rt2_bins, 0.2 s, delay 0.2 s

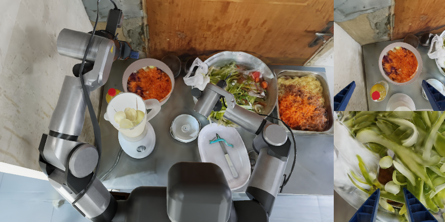R 506 -154 126, 34 -18 -92, -56 -83 -4, 36. L 535 220 517, 57 -7 -82, -15 -99 -2, 101. Camera 47 52 1261, 34 0 -94, 3 -100 1

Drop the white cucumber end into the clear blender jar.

0 128 128 127 128 128 128 164 128 128 128 128 128 128 0
